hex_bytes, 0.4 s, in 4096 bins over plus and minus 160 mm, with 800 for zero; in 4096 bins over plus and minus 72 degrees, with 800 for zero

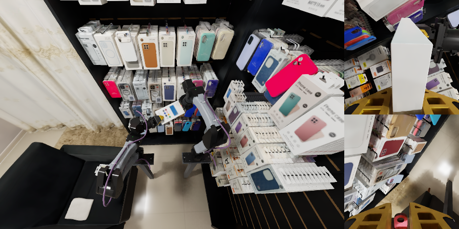R 87 620 555, -19 89 41, 49 45 -75, 13. L -61 637 456, 84 -4 54, 18 -92 -35, 18. Camera 1181, 1 80 61, 100 -2 0

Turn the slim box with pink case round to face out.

7FF8018027FF7FF802FFF7F88048037FE7FD801E3D
